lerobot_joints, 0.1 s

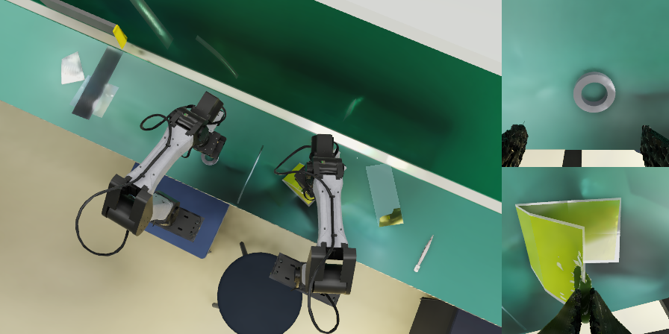R joints 22 90 65 -66 -2 45, 243 -125 99, -3 3 -100, -40 -92 -2, 8. L joints -6 78 56 -64 0 -6, 231 205 107, 7 -2 -100, 0 -100 2, 83. Camera -12 -55 1403, 18 8 -98, 41 -91 0
{"right_j1.pos": 21.7, "right_j2.pos": 89.7, "right_j3.pos": 65.2, "right_j4.pos": -65.8, "right_j5.pos": -2.4, "right_j6.pos": 44.6, "right_grip.pos": 9, "left_j1.pos": -6.0, "left_j2.pos": 77.9, "left_j3.pos": 56.3, "left_j4.pos": -64.1, "left_j5.pos": 0.3, "left_j6.pos": -6.5, "left_grip.pos": 88}

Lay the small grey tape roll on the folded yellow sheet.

{"right_j1.pos": 18.3, "right_j2.pos": 87.1, "right_j3.pos": 60.7, "right_j4.pos": -59.4, "right_j5.pos": -6.0, "right_j6.pos": 38.9, "right_grip.pos": 0, "left_j1.pos": -7.4, "left_j2.pos": 79.9, "left_j3.pos": 54.0, "left_j4.pos": -61.5, "left_j5.pos": 0.0, "left_j6.pos": -8.9, "left_grip.pos": 88}
